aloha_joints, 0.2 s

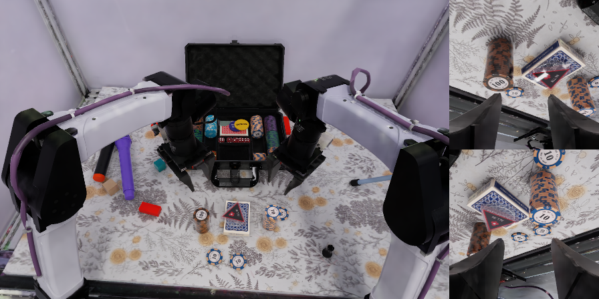R joints 24 108 92 -76 -5 65, 285 -121 132, -3 7 -100, -64 -76 -4, 46. L joints -33 110 96 -74 3 -74, 282 77 129, 0 -6 -100, 66 -75 5, 45. Camera -112 -12 712, 65 4 -76, 7 -100 0
[-0.571, 1.925, 1.671, -1.300, 0.053, -1.295, 0.51, 0.423, 1.877, 1.609, -1.320, -0.084, 1.132, 0.53]

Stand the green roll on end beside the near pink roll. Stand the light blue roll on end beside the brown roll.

[-0.584, 2.045, 1.860, -1.337, -0.139, -1.089, 0.52, 0.458, 1.969, 1.735, -1.325, 0.101, 0.962, 0.51]
